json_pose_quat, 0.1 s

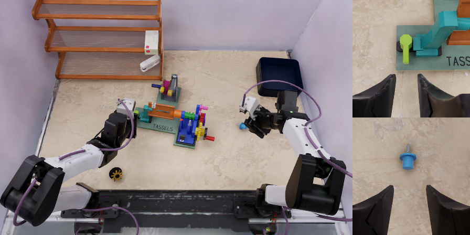R 301 -300 87, 46 42 -78, 84 -50 23, 45. L 312 180 73, 84 -19 -50, -21 -98 1, 32. Camera -154 12 966, 48 -1 -88, 0 -100 1
{"right": {"position": [0.301, -0.300, 0.087], "rotation": [0.060, -0.802, -0.498, -0.326], "gripper": 0.045}, "left": {"position": [0.312, 0.180, 0.073], "rotation": [0.056, 0.863, -0.090, 0.494], "gripper": 0.032}}

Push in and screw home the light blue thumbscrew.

{"right": {"position": [0.297, -0.305, 0.074], "rotation": [0.051, -0.810, -0.495, -0.312]}, "left": {"rotation": [0.055, 0.863, -0.090, 0.494]}}
